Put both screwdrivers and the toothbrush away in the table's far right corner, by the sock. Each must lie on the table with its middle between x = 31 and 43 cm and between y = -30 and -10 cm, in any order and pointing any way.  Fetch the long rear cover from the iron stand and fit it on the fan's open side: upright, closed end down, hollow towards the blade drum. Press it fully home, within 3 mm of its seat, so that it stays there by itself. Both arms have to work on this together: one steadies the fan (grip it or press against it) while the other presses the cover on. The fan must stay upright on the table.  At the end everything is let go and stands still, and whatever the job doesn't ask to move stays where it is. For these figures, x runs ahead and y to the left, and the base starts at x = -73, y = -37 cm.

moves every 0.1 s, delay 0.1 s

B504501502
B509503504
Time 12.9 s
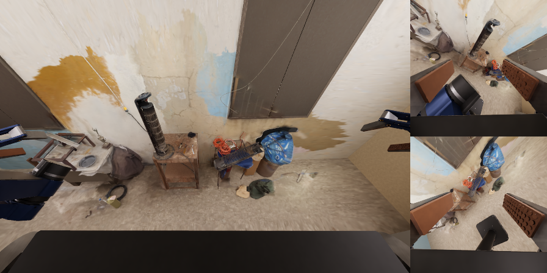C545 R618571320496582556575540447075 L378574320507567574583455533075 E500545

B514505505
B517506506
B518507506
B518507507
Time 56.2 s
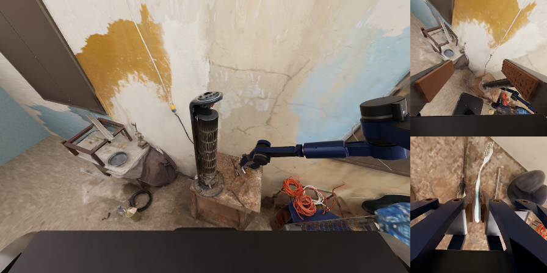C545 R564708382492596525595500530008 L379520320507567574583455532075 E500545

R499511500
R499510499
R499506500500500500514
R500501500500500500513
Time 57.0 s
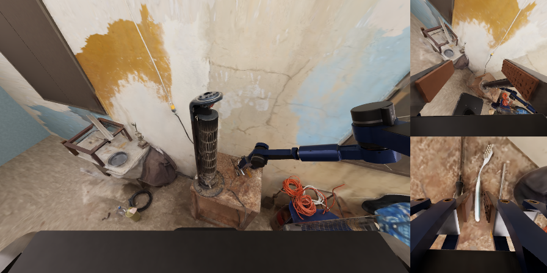C545 R563713383492597525595500530019 L379520320507567574583455532075 E500545

hold
R500489500
R500478499
R499467501500500500526
R501459502500500500526
R498455496501500500516
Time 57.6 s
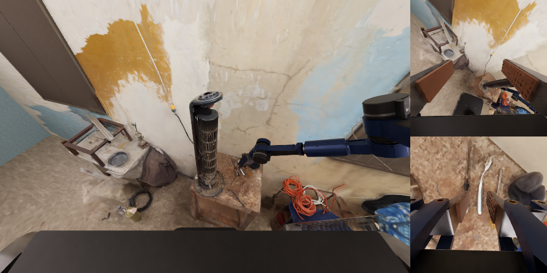C545 R562703382492597524595500531035 L379520320507567574583455532075 E500545

R496453488
R496473492
R500493501
R500500500
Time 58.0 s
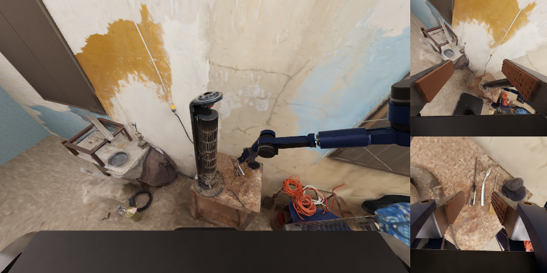C545 R561688378492596525595500531044 L379520320507567574583455532075 E500545

R500500500
hold
B502496494
B503491489
B505487484
B506485485
B506484481
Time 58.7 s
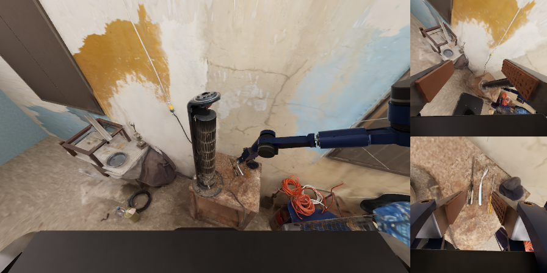C545 R564689374492596525596500529044 L381521319508567574584455531075 E500545

B506484480
B506484480
B506484480
B506484480
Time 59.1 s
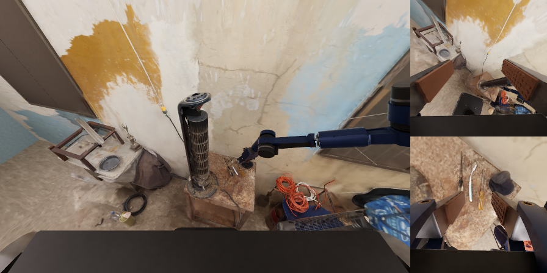C545 R561691381492596525595500530044 L379523323508567574584455532075 E500545

B506485481
B506485481
B506485481
B506484480
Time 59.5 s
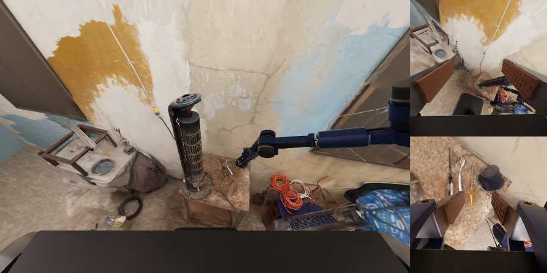C546 R557687377492596525595500532044 L376518317506567574583455533075 E500545

B506484480
B507484480
B507484480
B507484480
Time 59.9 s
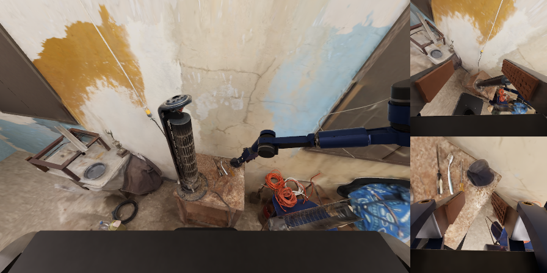C545 R562688378492596525595500530044 L380519321508567574584455532075 E500545

B506484480
B504488486
B503493491
hold
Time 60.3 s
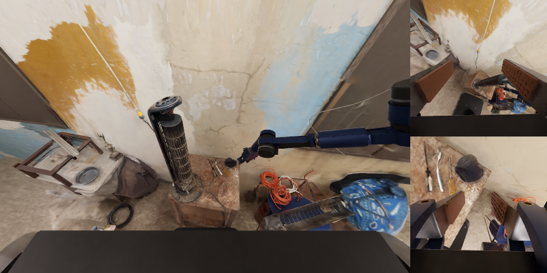C545 R560687377492596525595500531044 L379519319507567574583455533075 E500545

hold
hold
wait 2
R502506491497504502500
R505518470492514506500
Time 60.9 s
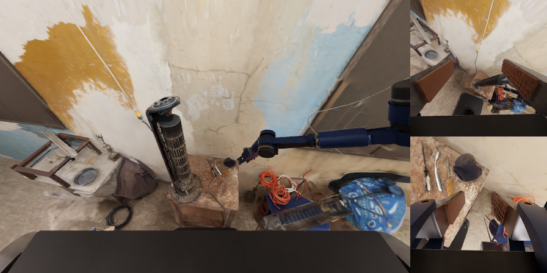C545 R560687377492597524595501530044 L378519318507567574583455533075 E500545

R509529446486525510500
R512534431481532511500
R512530430480534509500
R510522439482529507500
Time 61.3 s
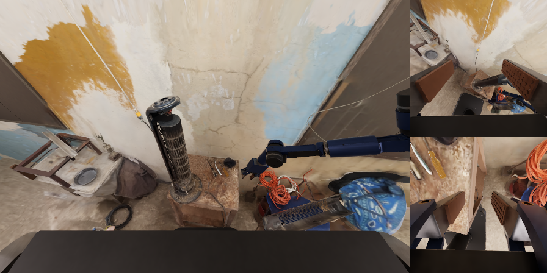C545 R563699353484598507598517487044 L378519318507567574583455533075 E500545

R507513461489518504500
R503505486496507501500
R501501497
hold
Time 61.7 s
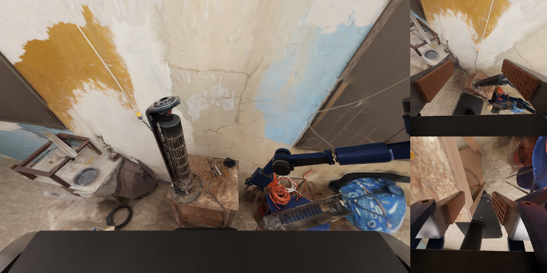C545 R565704339479598497591518463044 L378519318507567574583455533075 E500545

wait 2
R501501500
R504502497498505500500
R509504493495511500500
R514507491493516500500
R517508488491521500500
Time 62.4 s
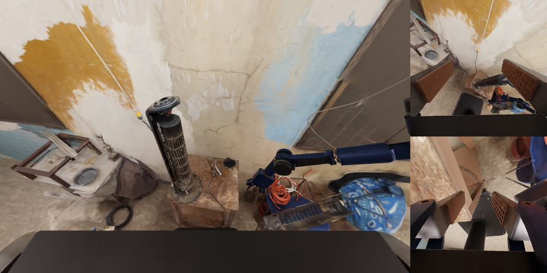C545 R567705337478597494586516451044 L378519318507567574583455533075 E500545

R521509485489526500500
R524510484488530500500
R525510483487534499500
R528509483486537498500
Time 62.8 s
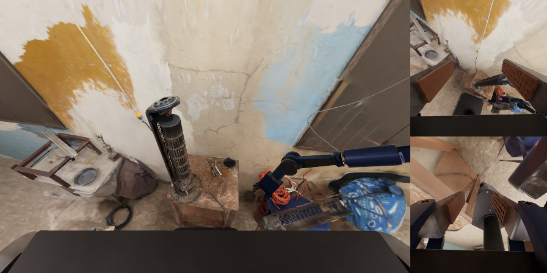C545 R576708331474596487557504418044 L378519318507567574583455533075 E500545

R529508482484540498500
R530508484484542498500
R531507486484544498500
R532506487483546497500
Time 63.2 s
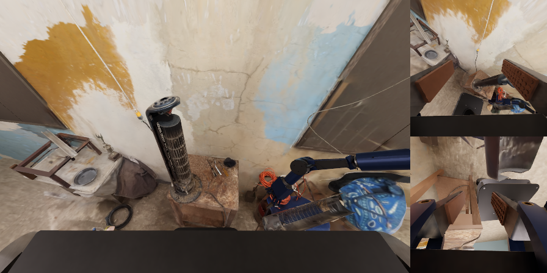C545 R588712323467593482497480402044 L378519318507567574583455533075 E500545

R533505489483548496500
R535504492483548496500
R537503495484548497500
R539502498485548496500
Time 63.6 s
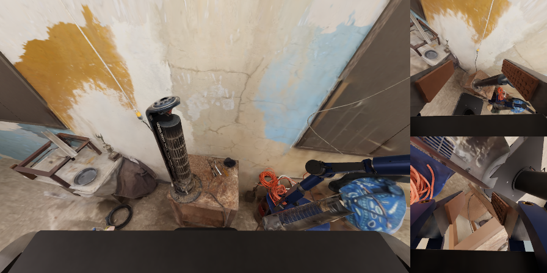C545 R602713320459590486432459439044 L378519318507567574583455533075 E500545

R541501499485549497500
R541500501486547497500
R543499503487545497500
R543499504489543498500
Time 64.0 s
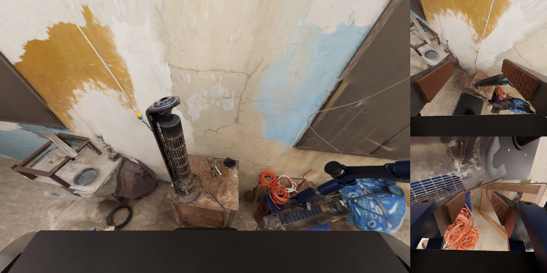C545 R619713320456590497411457511044 L378519318507567574583455533075 E500545

R543498504490541498500
R542497504491539498500
R541497504492536499500
R539496503494531500500
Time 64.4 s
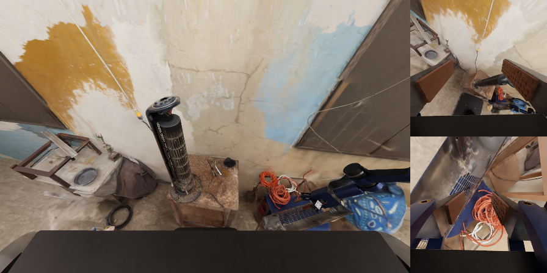C545 R636712323460591509436465568044 L378519318507567574583455533075 E500545

R534496503495527499500
R530497503496524499500
R524497502498518500500
R518498500498512500500
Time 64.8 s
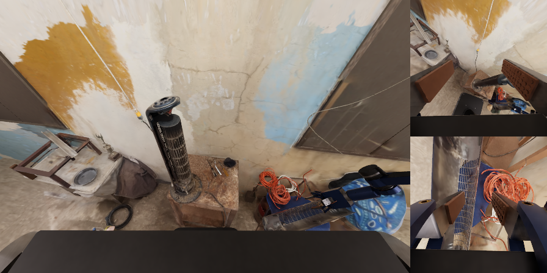C545 R650711324466592517468471590044 L378519318507567574583455533075 E500545

R510499500499507500500
R503500500
hold
hold
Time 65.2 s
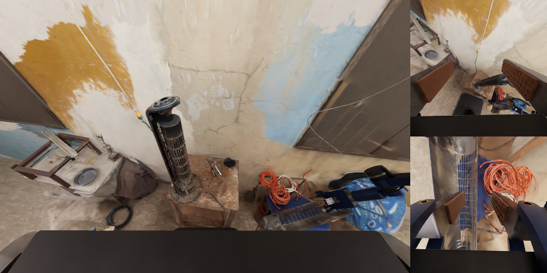C545 R654710324467593519477472593044 L378519318507567574583455533075 E500545

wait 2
R501506501
R502520505
R501535508499501500500
R496542508
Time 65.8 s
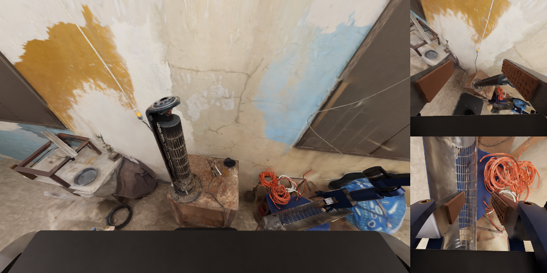C545 R656716327469593520477472593044 L378519318507567574583455533075 E500545

R492539506
R493526503
R496511500
R498503500
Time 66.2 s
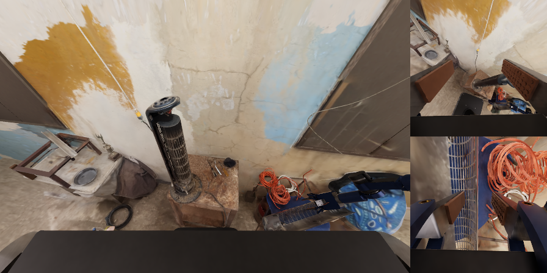C545 R654729329468593519478473594044 L378519318507567574583455533075 E500545

R500501500
hold
hold
hold
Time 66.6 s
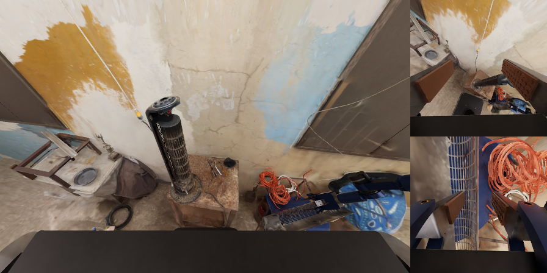C545 R654729329468593519478473594044 L378519318507567574583455533075 E500545

R500500500499500500460
R500500500499500500460
R499500500500500500469
R500500500500500500488
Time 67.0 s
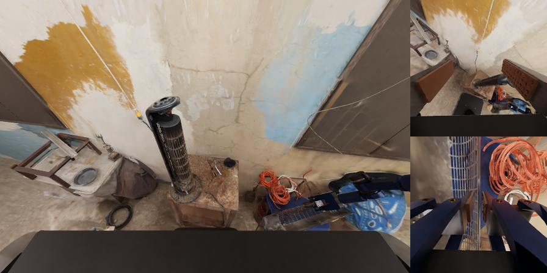C545 R654729328469593519478474594007 L378519318507567574583455533075 E500545

hold
hold
hold
R500497500
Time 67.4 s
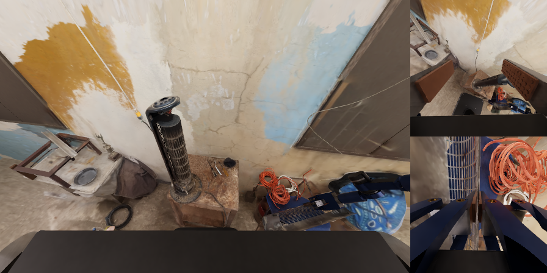C545 R654729328468593519478474594002 L378519318507567574583455533075 E500545

R500493500
R501487500
R501482500
R490478500503496501498
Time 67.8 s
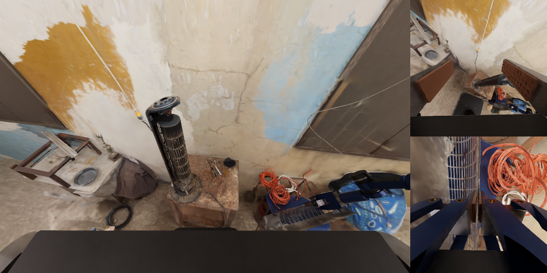C545 R654725328468593518478474594002 L378519318507567574583455533075 E500545

R481475500507492502498
R474470498509489502498
R469467496509487503498
R469466495509487504498
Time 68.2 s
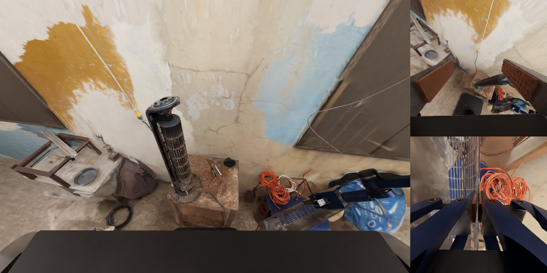C545 R644714327463590523465463586002 L378519318507567574583455533075 E500545

R469468495510487503498
R469469493510487503498
R468471492510487503498
R469472492510487503498
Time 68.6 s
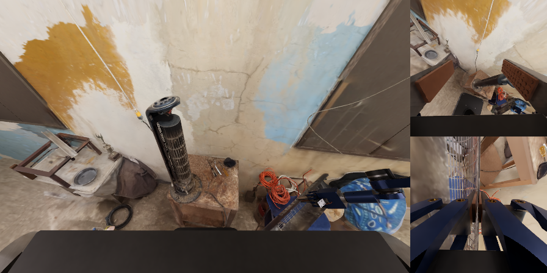C545 R630700325453583528450448570002 L378519318507567574583455533075 E500545

R469473491510487503498
R469474491510487503498
R470474490510486504498
R471475490510486504498
